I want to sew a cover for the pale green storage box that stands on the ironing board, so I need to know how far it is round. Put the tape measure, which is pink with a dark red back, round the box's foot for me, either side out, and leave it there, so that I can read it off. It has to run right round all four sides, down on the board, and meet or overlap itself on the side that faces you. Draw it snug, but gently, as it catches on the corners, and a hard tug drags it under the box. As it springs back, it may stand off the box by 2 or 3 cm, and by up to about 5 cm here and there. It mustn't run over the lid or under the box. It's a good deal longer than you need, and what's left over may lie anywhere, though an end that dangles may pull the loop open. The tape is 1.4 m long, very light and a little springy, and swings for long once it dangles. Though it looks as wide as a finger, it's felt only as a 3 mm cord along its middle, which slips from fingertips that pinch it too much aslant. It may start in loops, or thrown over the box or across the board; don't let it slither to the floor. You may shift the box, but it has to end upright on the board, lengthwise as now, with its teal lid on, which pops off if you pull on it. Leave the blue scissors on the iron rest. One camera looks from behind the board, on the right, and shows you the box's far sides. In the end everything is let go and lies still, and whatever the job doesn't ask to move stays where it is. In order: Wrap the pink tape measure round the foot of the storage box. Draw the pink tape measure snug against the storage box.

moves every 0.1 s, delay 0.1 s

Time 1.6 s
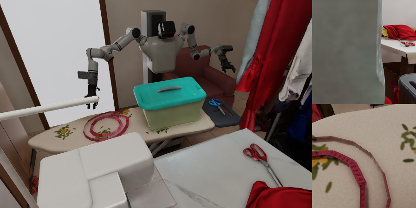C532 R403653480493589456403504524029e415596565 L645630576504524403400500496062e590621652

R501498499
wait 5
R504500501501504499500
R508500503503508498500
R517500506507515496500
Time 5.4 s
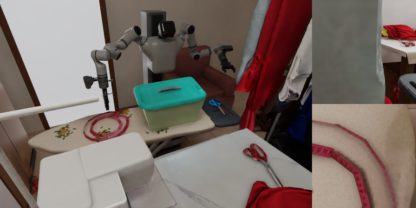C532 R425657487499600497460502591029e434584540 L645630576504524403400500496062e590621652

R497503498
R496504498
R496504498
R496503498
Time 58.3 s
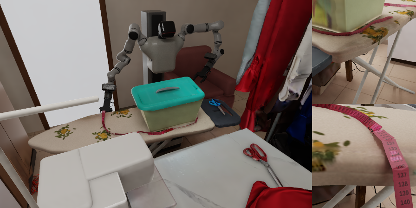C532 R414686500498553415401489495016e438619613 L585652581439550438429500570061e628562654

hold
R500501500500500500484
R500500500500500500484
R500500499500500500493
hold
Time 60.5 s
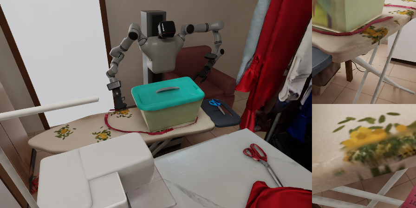C532 R450686512535570438407532483001e425610613 L585652581439550438429500570061e628562654

R555495520511494487500
R556495520511494487500
R556494519511495487500
R556491518512497486500
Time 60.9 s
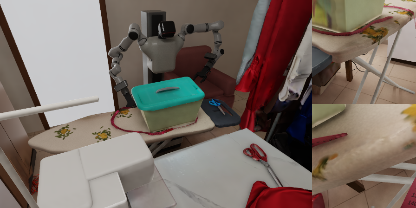C532 R473684520553571453416552484001e423611610 L585652581439550438429500570061e628562654

R555488516513499486500
R552482511514503488500
R549476508515506489500e513512489
R546470504515508490500e515514487
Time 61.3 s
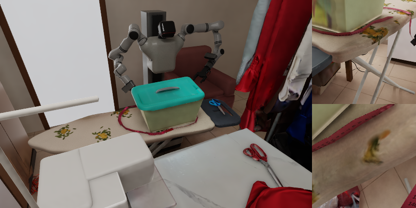C532 R494677525564569465427568501001e426614605 L585652581439550438429500570061e628562654

R544467502516511490500
R544466499516512491500
R543466499517513491500
R543467497515512491500
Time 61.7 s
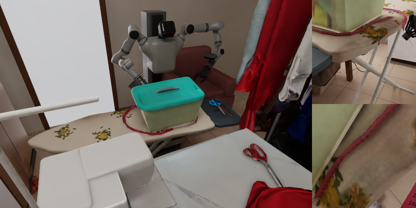C532 R511664526567568470441573533001e433619597 L585652581439550438429500570061e628562654

R542471496513511491500
R542476493510511491500e519507475
R542480490508510492500e518505477
R540484488505509493500
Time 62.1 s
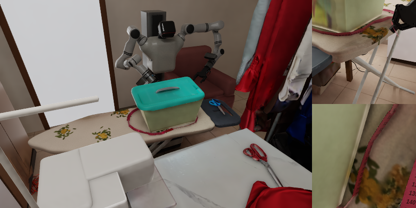C532 R527655523570565469457572555001e442623588 L585652581439550438429500570061e628562654

R540487488504510493500
R540489490504510492500e525505493
R539490489503509492500e520503493
R534494489500508493500
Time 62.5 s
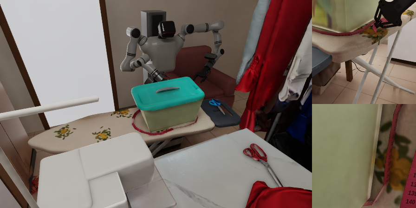C532 R543651518571560463473572564001e452625585 L585652581439550438429500570061e628562654

R533497492499508493500
R531500495499508494500e508501500
R527502493497508495500e501499494
R525501493496507495500
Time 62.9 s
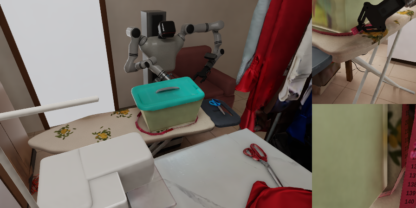C532 R556651515571553453487575565001e458626585 L585652581439550438429500570061e628562654

R523502493496506496500
R518501496497504496500e506500496
R513499498497502498500
R505500499
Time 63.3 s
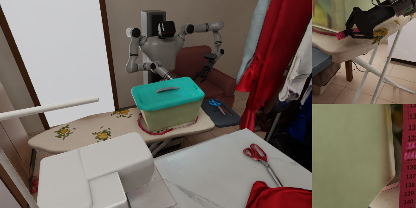C532 R562652513570548447494578563001e459626583 L585652581439550438429500570061e628562654

R503499500
hold
hold
hold
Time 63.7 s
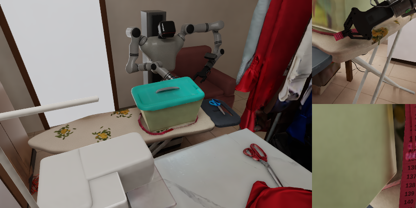C532 R563652513571547448495578563001e460626582 L585652581439550438429500570061e628562654

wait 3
R505500500500500500500
R510499501
R508499501
R503500501
hold
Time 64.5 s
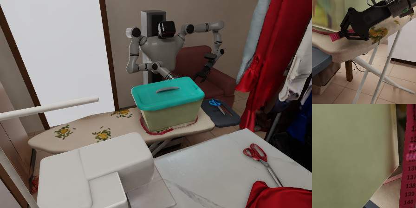C532 R566652513571547449494577563001e461626581 L585652581439550438429500570061e628562654

hold
hold
hold
hold
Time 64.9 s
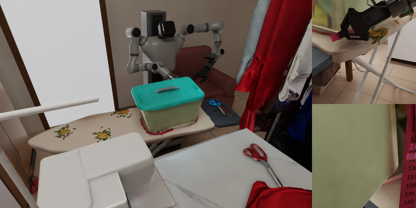C532 R566652513571547449494577563001e461626581 L585652581439550438429500570061e628562654

hold
R500500500500500500500
R500500500500500500514
R500500500500500500507
R498499501500500500515
R497498502500500500510
R491496506500499500517
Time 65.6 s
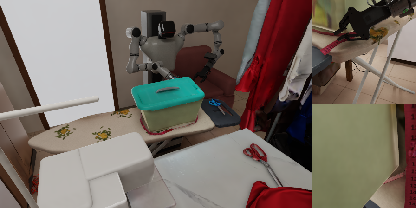C532 R565651513572547448495577563017e459626581 L585652581439550438429500570061e628562654

R486493510500499501510
R477489511498496501510
R471485512497492501506e455490487
R460484508494485502512e429472468
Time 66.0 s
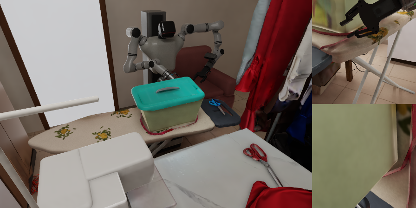C532 R558645518575545452491579561031e447620577 L585652581439550438429500570061e628562654

R455481507491478502509
R450480501488474502513
R449478499487472502509
R456482492490480502508e484348424
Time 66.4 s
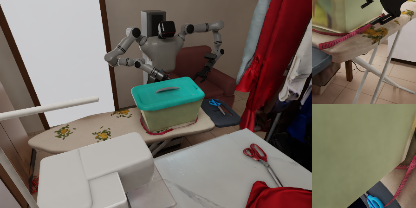C532 R544639526589541478472585545046e424595559 L585652581439550438429500570061e628562654

R458479477489487502500e509377449
R474479472490495501500e511432478
R495486489494497500500
R501498501
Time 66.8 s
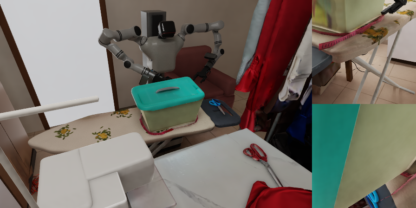C532 R534634521590540484466588534050e422563544 L585652581439550438429500570061e628562654

hold
hold
hold
hold
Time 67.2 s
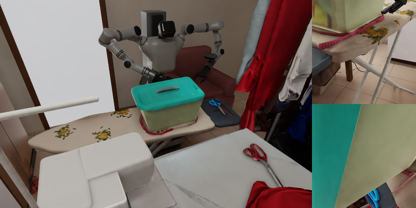C532 R534634521590541484466588534050e422562543 L585652581439550438429500570061e628562654

hold
hold
hold
hold
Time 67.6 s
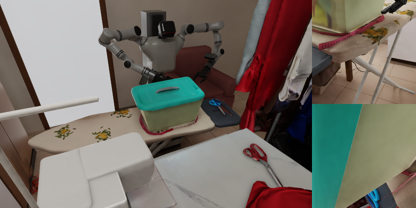C532 R534634520590541484466588534050e422562543 L585652581439550438429500570061e628562654

hold
hold
hold
hold
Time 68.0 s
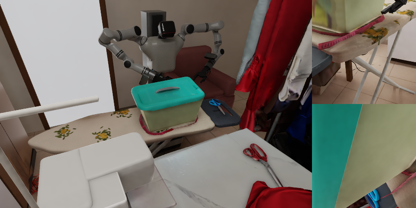C532 R534634520590541484466588534050e422562543 L585652581439550438429500570061e628562654

hold
hold
hold
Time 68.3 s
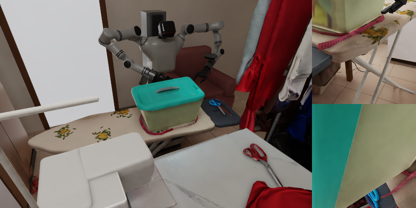C532 R534634520590541484466588534050e422562543 L585652581439550438429500570061e628562654

hold
hold
hold
hold
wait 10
done
